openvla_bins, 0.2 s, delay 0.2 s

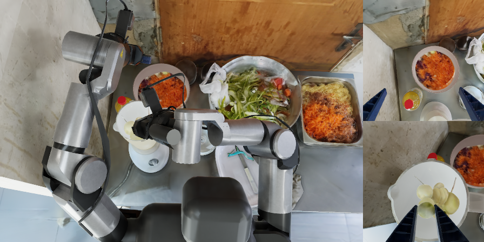R -121 4 870, -50 -11 86, 82 -37 43, 24. L -162 -211 866, 8 -26 96, 98 18 -3, 101. Camera 1261, 1 -34 -94

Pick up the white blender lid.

138 126 124 118 123 132 98 128 128 128 128 128 128 255
